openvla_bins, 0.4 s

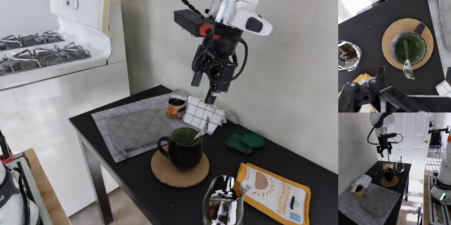R 79 -43 540, -25 84 49, -25 -54 80, 89. Camera 511, 1 -84 -54

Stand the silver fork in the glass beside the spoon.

132 129 134 128 130 131 255
